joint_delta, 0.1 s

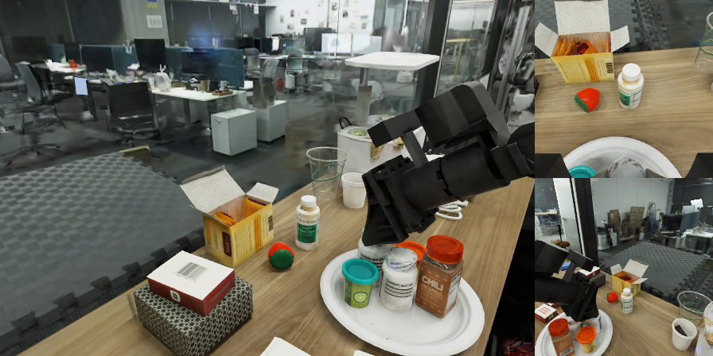R joints -8 107 77 -7 -2 -1, 501 -66 85, 79 -8 -60, -10 -100 0, 37. Camera 341 381 374, 59 -71 -39, -77 -63 -1

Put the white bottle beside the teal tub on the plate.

R500500499503500500517
